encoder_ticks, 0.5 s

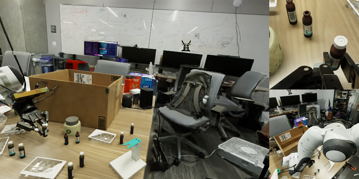R joints 39 54 -3 -91 -31 100 -24, 476 186 62, -15 -79 -60, -98 20 -2, 17. Camera 27 -302 449, 95 17 -27, 20 -97 9
2497,2665,2009,1011,1699,3182,1777,17

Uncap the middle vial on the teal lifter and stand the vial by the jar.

2467,2519,1976,788,1633,3284,1756,0
